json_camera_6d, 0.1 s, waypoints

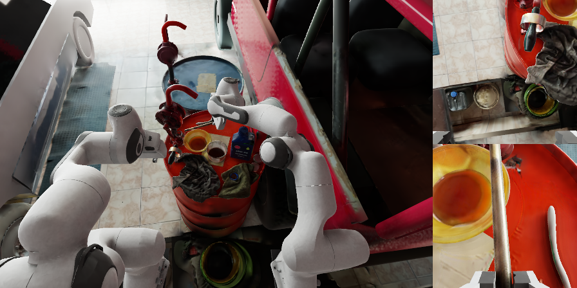R -15 -127 1314, -28 61 74, -24 -79 56, 13. L -289 62 929, -2 58 81, 100 1 1, 78. Camera 1101, 2 -57 -82
{"right": {"position": [-0.015, -0.127, 1.314], "rotation": [-0.928, 0.020, -0.373, -0.244, -0.789, 0.565], "gripper": 0.013}, "left": {"position": [-0.289, 0.062, 0.929], "rotation": [-0.004, -0.815, 0.580, 1.000, 0.006, 0.015], "gripper": 0.078}}

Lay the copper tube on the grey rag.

{"right": {"position": [0.004, -0.091, 1.240], "rotation": [-0.925, 0.193, -0.327, -0.363, -0.699, 0.616], "gripper": 0.000}, "left": {"position": [-0.289, 0.062, 0.929], "rotation": [-0.004, -0.815, 0.580, 1.000, 0.006, 0.015], "gripper": 0.078}}
